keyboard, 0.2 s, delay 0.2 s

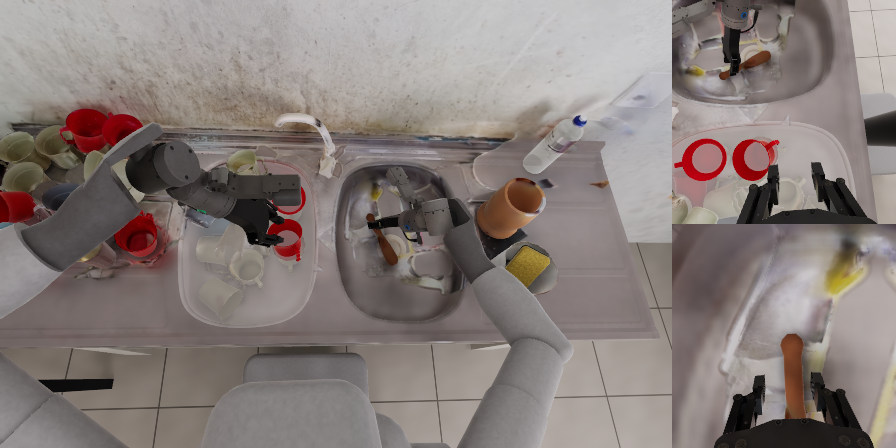R 198 995 410, -36 89 30, 89 23 38, 43. L -58 674 257, 55 84 -1, 2 -2 -100, 32. Camera 1046, 7 93 37, 100 -8 0

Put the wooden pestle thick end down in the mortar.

R> f6 w1
